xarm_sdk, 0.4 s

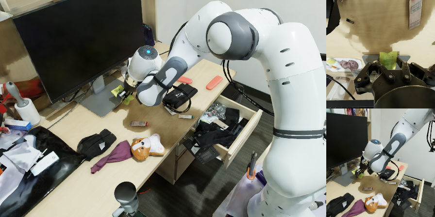R 736 -21 60, 44 6 -89, -13 99 0, 63. Camera 44 445 830, 48 -50 -72, -72 -69 0
arm.set_servo_cartesian([736.1, -21.4, 59.6, -180.0, 26.6, -172.6])
arm.set_gripper_position(609)

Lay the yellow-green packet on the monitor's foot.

arm.set_servo_cartesian([795.4, -11.6, 46.1, -179.9, 26.8, -172.5])
arm.set_gripper_position(222)
